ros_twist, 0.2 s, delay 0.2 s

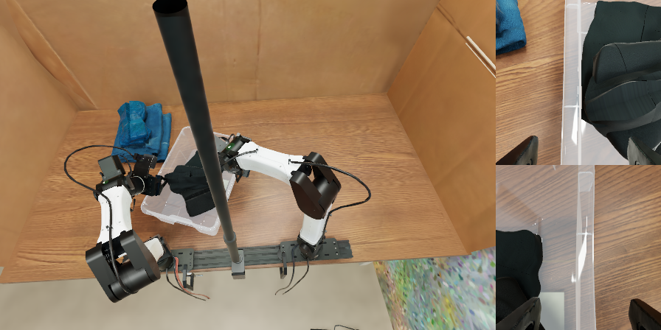R 299 -19 140, 47 -9 -88, -35 -93 -9, 59. L 259 272 136, 58 -29 -76, -34 -94 11, 59. Camera -189 -31 926, 52 -3 -85, -7 -100 -1

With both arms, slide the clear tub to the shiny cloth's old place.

right_twist: {linear: {x: 0.016, y: -0.008, z: -0.027}, angular: {x: 0.01, y: 0.00, z: 0.02}}
right_gripper: {position: 0.060}
left_twist: {linear: {x: -0.017, y: 0.006, z: -0.019}, angular: {x: 0.00, y: 0.02, z: 0.00}}
left_gripper: {position: 0.060}
